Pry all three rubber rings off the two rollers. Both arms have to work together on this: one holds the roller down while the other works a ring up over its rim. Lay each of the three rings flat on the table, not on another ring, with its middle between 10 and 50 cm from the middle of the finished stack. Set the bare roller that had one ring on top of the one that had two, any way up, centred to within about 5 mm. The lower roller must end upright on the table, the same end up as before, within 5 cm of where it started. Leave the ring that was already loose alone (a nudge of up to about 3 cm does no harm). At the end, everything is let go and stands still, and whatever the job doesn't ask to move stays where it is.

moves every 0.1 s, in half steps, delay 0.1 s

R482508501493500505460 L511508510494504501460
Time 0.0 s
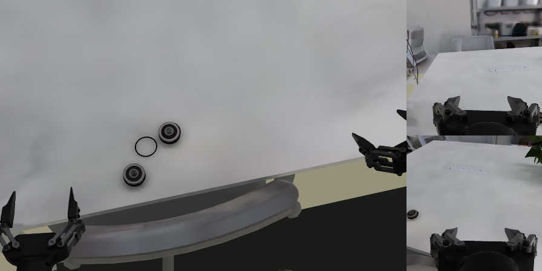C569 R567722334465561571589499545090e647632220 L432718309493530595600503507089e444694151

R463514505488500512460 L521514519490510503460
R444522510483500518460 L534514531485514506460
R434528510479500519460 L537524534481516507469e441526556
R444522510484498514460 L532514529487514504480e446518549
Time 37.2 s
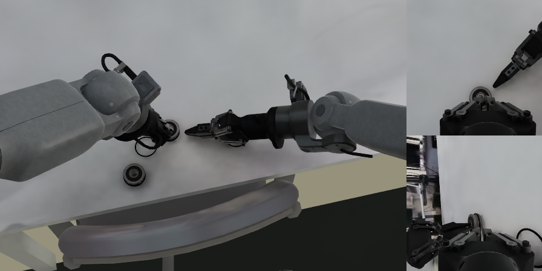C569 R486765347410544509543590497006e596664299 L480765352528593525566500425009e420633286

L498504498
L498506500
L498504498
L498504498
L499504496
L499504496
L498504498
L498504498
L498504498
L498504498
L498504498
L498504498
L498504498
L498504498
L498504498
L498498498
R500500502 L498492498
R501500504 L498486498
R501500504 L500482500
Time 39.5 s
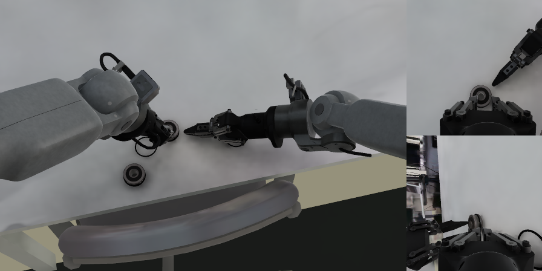C569 R486765348410544509543590497006e596664299 L479763352527593525566501425026e419632285

L505500507
L505504507
L505504507
L505504505
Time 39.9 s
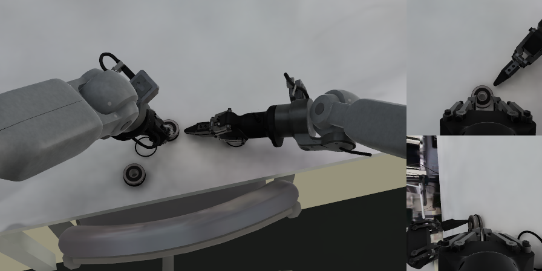C569 R486765348410544509543590497006e596664299 L479764353527593526566501425027e419633285

L504504501
L505502497
L503502496
L503502496
L505502497
L503502496
L503502494
L503502494
L505502497
L505502497
L503502496
L503502494
L503502496
L503504496498500500494
L502504498498500500494
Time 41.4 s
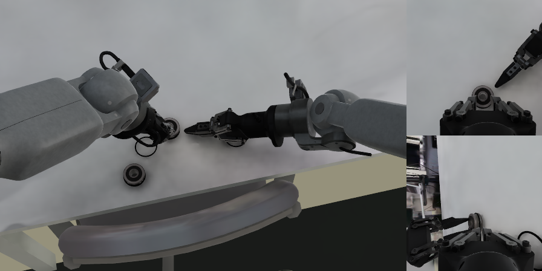C569 R486765348410544509543590497006e596664299 L479764353527593526566501425026e420633286

L503504496498500500491
L501504496500500500493
L501504494498500500488
L503504494498500498490
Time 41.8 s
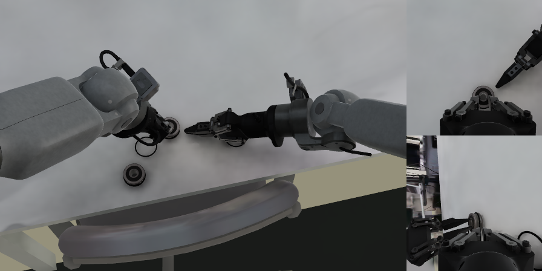C569 R486765348410544509543590497006e596664299 L479764354527593526567501425019e420633286

L503506494498500500490
L503506494498500500491
L503506492
L503506492
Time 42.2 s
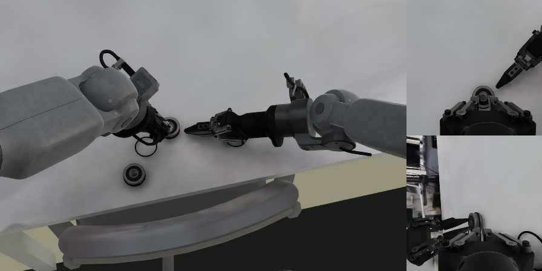C569 R486765348410544509543590497006e595664299 L479764354527593526567501425019e420633286

L503506492
L503506492
L503506492
L501506492
L503506492
L503506492
L503506492
L503506492
L501506492
L501506492
L503506492
R493502503 L503506492
R489502506 L503506492
R487502508500502500500 L503506492
R491504505 L501506492
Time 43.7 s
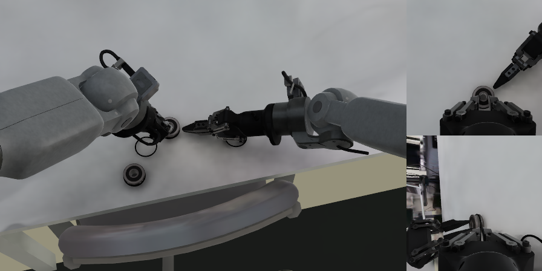C569 R484765349410543510543590497006e594665300 L479764354527593526567501425019e420633286

R494506501 L501506492
R494508499 L503506492
R492506499 L503506492
R494506499 L503506492
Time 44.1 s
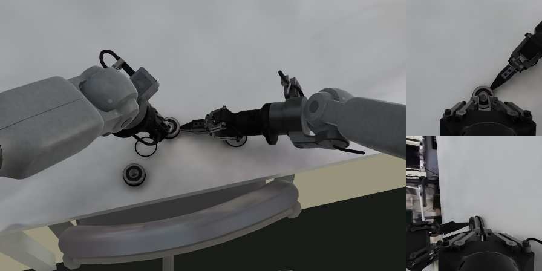C569 R483766350411544510544590496006e593665300 L479764354527593526567501425019e420633286

R494504499 L503506492
R492502499 L503506492
R494502497500500502494 L503506492
R494502497500500502494 L503506492
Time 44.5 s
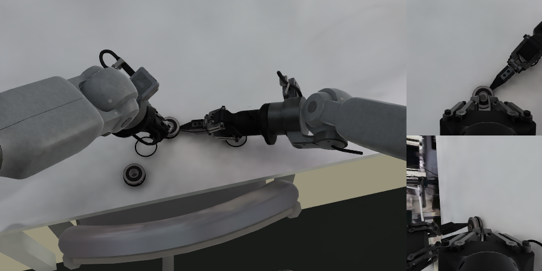C569 R483766350411543510543590497001e593666300 L479764354527593526567501425019e420633286

R495500495 L503506492
R495500495 L503506492
R495500495 L503506492
R495500495 L503506490
R495500495 L503506490
R497500495 L503506490
R497500495 L503506490
R497500495 L503506490
R497500495 L503506490
R497500495 L503506490
R497500495 L503506490
R497500495 L503506490
R497500495 L503506490
R497500495 L503506490
R497500495 L503506490
R497500495 L503506490
R503494494 L503506490
R511490494 L503506490
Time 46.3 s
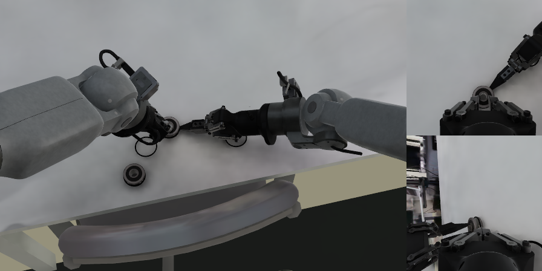C569 R483766350410543511543590496001e593666300 L479764354527593526567501425019e420633286

R511484496 L503506490
R510480501 L503506490
R504480503 L501506492
R497480504 L499506494
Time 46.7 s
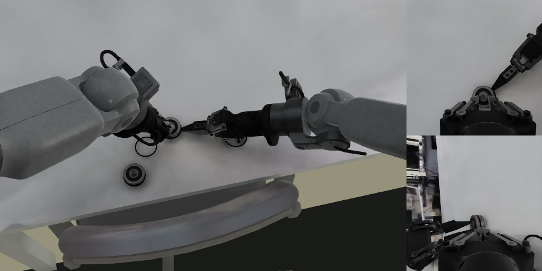C569 R484765349411544510544590496001e595664300 L480764354528593525566501425019e420633286

R491478505 L499506494
R489476504 L499506494
R489476504 L499506494
R487474504 L499506494
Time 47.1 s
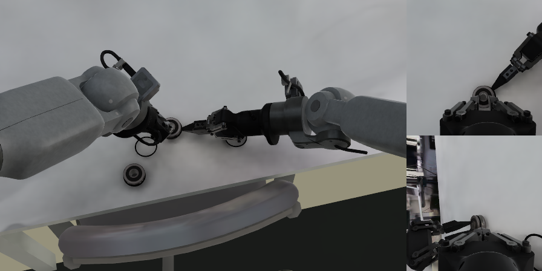C569 R484764349412546510545589496001e596663300 L480764353528593525566501425019e420633286

R487474504 L499506494
R489474504 L499506494
R489476504 L499506494
R487476504 L499506494
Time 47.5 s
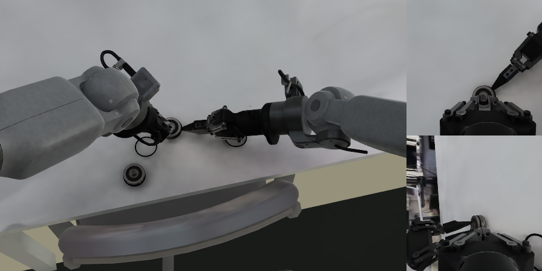C569 R484764349412546510546589496001e596663300 L480764353528593525566501425019e420633286

R487476504 L499506494
R489476504 L499506494
R489478504 L499506494
R490484503 L497506495
R496494501 L497506495
R512516502501500494499 L501506492
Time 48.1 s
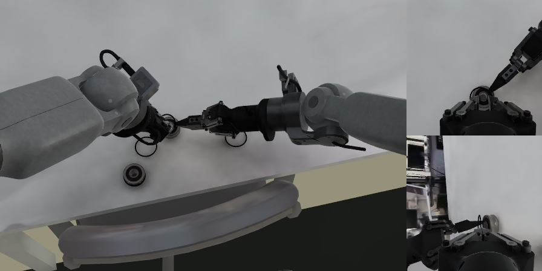C569 R481759349409541510541591496001e596662300 L480764354527593526567501425019e420633286

R512516502 L501506492
R510514499 L501506492
R508512499 L501506492
R506510499 L501506492
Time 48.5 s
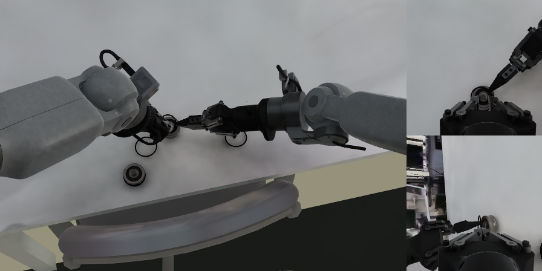C569 R482760350410543510542590497001e596662300 L480764354527593526567501425019e420633286

R504506499 L501506492
R502504498 L501506492
L501506492
L501506492
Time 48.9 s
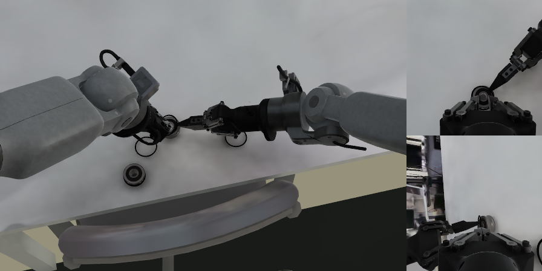C569 R482760350410543510543590497001e596662300 L480764354527593526567501425019e420633286

L501506492
L501506492
L501506492
L499504494500500500514
R500498500 L499502496500500500510
L497498495498500500507
R500500500 L500500500500500500500
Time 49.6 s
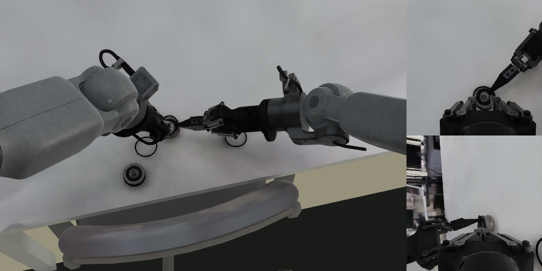C569 R482761350410543510543590497001e596662300 L479764354527593526567501426027e420633286

L500500500
hold
hold
hold
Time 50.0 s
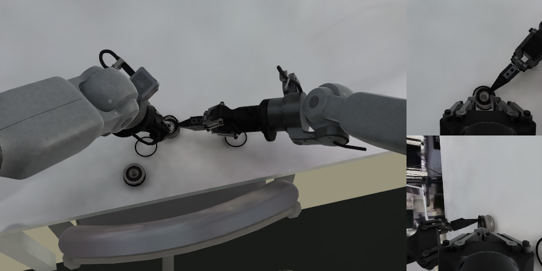C569 R482760350410543510543590497001e596662300 L479764354527593527567502426027e420633286

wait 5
R500498500 L500494498
R500496500 L500488500
R498496502 L500476500
R498496502 L501464504
R497494504 L502458500498500498500
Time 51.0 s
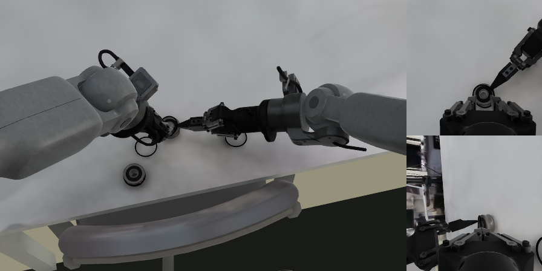C569 R482761349410543510543590497001e596662300 L478762353526593526567502426027e419631285

R495492503 L501462494
R495490503 L503468494
R497492504 L505480497
R499490506 L504480499
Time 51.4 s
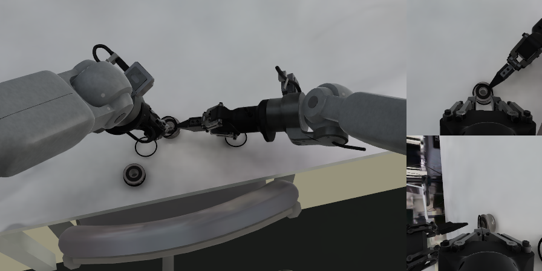C569 R482760349410544509543590497001e596662300 L478757352526593525567501425027e417627284

R499488506 L500478498
R497486504 L498478500
R497488504 L502482502e504480503
R499486504 L504486503e508480503
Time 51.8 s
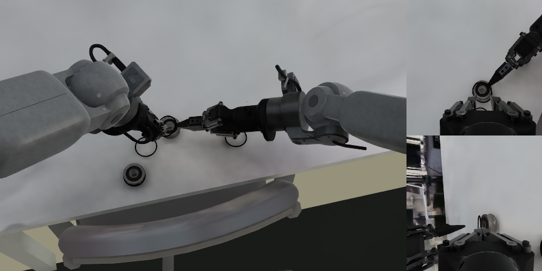C569 R482759349411544509544590497001e597661300 L476755351527593525567501426027e415625284

R501482506 L504488503
R501482506 L506490499
R499486506 L506490501
R499492506 L505490505
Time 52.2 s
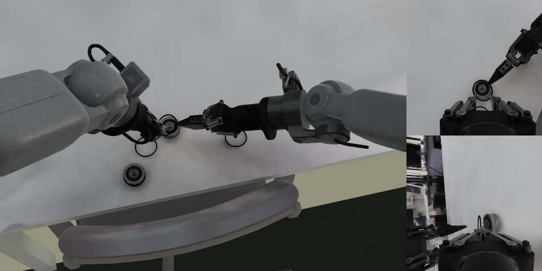C569 R482757349411544509544590497001e598660300 L476755350526593525567501425027e416623284

R499494506 L503490507
R499494506 L505490505
R497494506 L505490505
R499494504 L504494503
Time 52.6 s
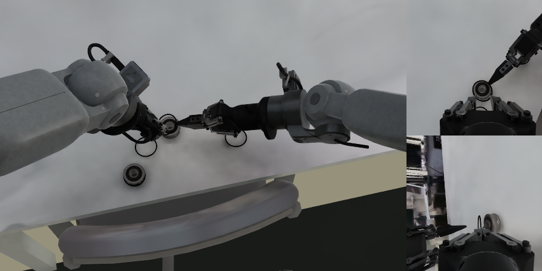C569 R482757349410543509543590497001e598660300 L476754350527593525567501425027e416623284

L504496503
L502496502
hold
hold
